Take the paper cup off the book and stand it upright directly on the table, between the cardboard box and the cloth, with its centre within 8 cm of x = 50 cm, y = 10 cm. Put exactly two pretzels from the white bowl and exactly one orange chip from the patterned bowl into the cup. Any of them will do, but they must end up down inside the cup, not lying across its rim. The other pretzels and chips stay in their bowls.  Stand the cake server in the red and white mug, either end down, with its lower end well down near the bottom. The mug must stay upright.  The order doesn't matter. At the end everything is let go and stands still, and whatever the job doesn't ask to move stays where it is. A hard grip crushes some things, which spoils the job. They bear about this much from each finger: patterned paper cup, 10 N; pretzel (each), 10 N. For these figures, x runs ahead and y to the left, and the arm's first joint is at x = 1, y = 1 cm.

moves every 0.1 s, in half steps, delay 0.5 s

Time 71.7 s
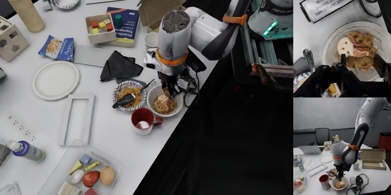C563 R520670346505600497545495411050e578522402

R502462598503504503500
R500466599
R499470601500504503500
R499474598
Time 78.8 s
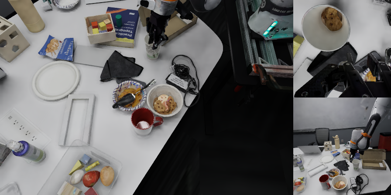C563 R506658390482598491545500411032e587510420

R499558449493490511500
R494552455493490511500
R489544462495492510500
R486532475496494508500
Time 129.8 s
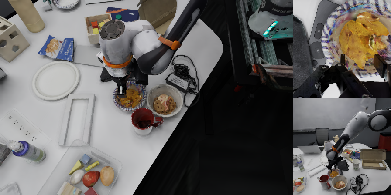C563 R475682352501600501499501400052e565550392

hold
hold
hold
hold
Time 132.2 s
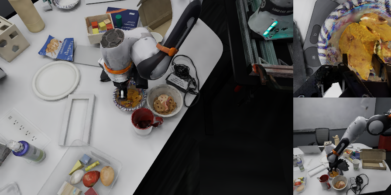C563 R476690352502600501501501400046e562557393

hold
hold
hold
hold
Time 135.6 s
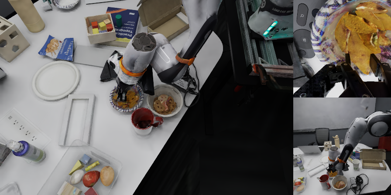C563 R469687349466594499501499400037e569552383

R521478519
R519484516
R517484514
R515484511
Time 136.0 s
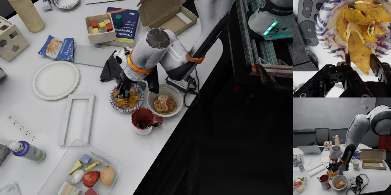C563 R469679349458591500501500400037e574547378

R512486508
R508492504
R504498502
hold
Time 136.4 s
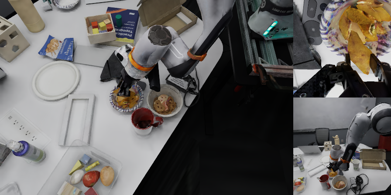C563 R470678350458591500500500400037e575545379

R497504500
R496504498
R496504498
R496504498
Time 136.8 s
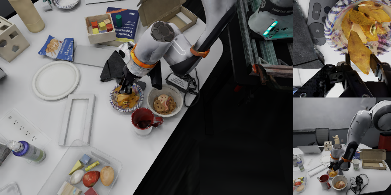C563 R473675352458591501498500400037e576542379

R496504498
R496504498
R496504498
R496502498
R496502498
R496504498
R496502498
R496502498
R496502498
R496502498
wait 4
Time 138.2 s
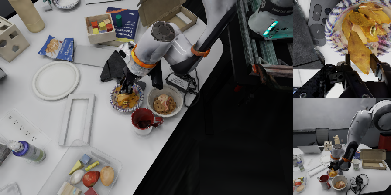C563 R473676352458591501498500400037e576542379

hold
R507476515
R515454530500500503490
R531428555500500506490
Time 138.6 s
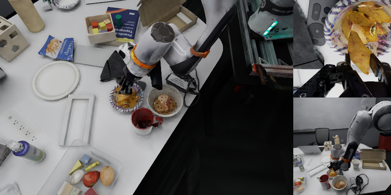C563 R472676351458591501499500400037e576542379

R550408575500500506490
R570410585501500504490
R581420589
R585436582500498500490
R586444580
R584448581500496500490
R580450579500496500490
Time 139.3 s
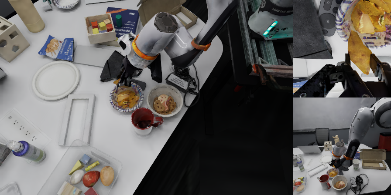C563 R472667360452588501498500400037e579536381

R581454581498496501490
R581458581
R580462579
R581468581499498498490
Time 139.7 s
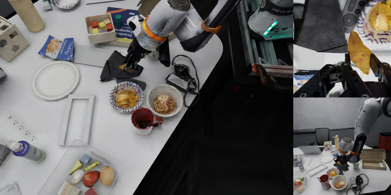C563 R478660370451587502497500400037e584527384

R581474581
R580480579
R577488576
R569492570
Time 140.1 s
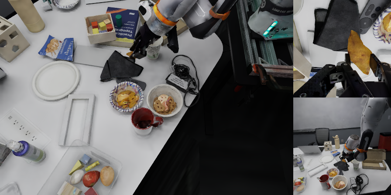C563 R485655382448586502497500400037e587521388

R561494563
R552494555
R544494539
R537492531
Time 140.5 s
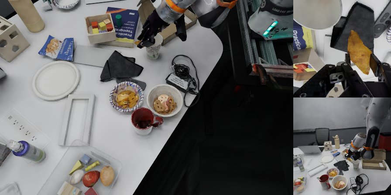C563 R493653394448585502496501400037e589516392

R533492524
R532490523
R529490522
R529490522
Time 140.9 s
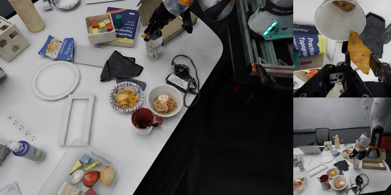C563 R500654405448586502496501400037e589514396

R528490521
R528490521
R524490516
R522490510
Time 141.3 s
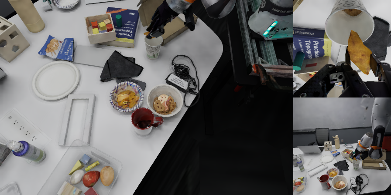C563 R502654408449586502497500400037e588514398

R519488507
R517488504
R517488504
R517488504
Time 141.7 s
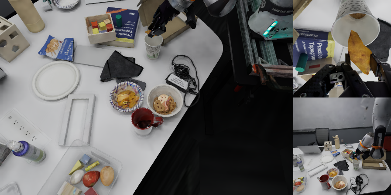C563 R503655410449586502497500400037e588514399

R515488503
R513492500
R507496496
R503500495
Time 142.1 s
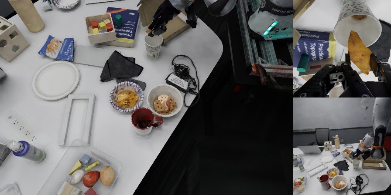C563 R504655411449586502497500400037e588513400

R500504497
R499504498
R498504501
R497504503
